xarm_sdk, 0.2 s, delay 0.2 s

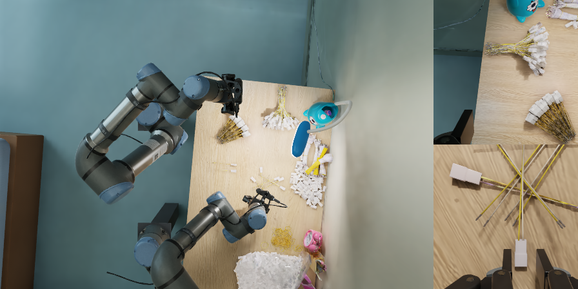R 489 -102 37, 7 11 -99, 88 -47 1, 23. L 377 357 433, 49 -2 -87, -1 -100 1, 87. Camera 295 218 1995, 0 -3 -100, 100 1 0
right.set_servo_cartesian([489.3, -102.4, 37.2, 179.6, -7.7, 61.7])
right.set_gripper_position(220)
left.set_servo_cartesian([377.0, 356.6, 433.0, 179.1, -29.4, -0.2])
left.set_gripper_position(848)

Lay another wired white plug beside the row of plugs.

right.set_servo_cartesian([488.2, -102.9, 17.2, 179.8, -7.8, 61.3])
right.set_gripper_position(218)
